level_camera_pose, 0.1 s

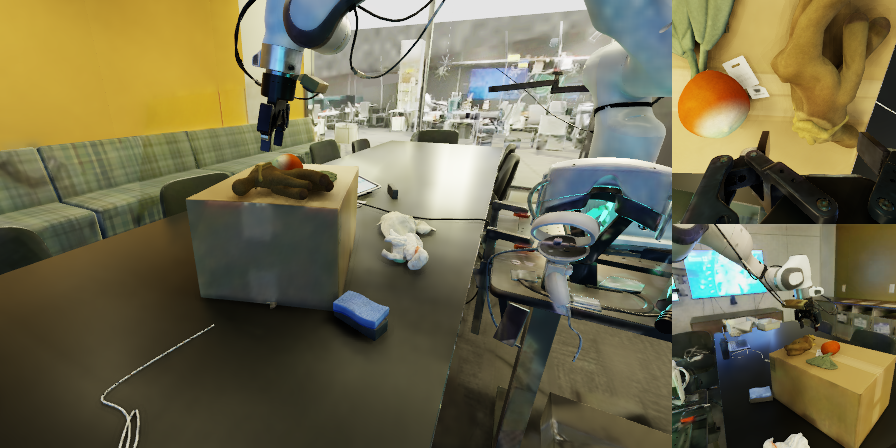R -155 116 781, -18 98 2, -14 0 -99, 84. Camera 483, 0 37 93, 100 0 0
R461529445482598502486500401084

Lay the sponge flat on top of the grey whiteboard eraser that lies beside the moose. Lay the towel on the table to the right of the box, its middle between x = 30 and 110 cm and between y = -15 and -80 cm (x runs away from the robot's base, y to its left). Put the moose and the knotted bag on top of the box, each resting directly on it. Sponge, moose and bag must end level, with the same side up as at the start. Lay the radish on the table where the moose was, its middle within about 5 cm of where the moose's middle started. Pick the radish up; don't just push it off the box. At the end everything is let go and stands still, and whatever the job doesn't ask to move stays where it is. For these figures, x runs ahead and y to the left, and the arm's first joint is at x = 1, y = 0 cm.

R463528455485599506464500407084
